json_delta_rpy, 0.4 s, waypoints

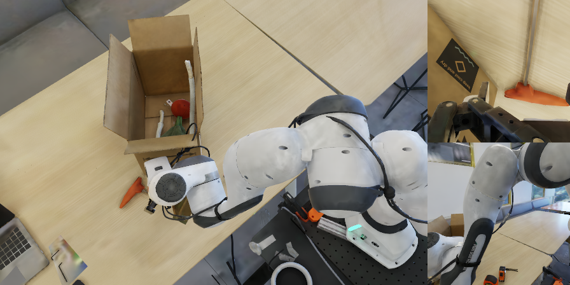R 490 445 91, 38 -1 -92, -38 91 -17, 84. Camera 58 554 1228, 35 -28 -89, -64 -77 -1

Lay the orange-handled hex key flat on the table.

{"arm": {"position": {"x": 13.0, "y": 21.8, "z": -10.3}, "rotation": {"roll": -0.6, "pitch": 0.5, "yaw": 3.0}, "grip": 1.00}}
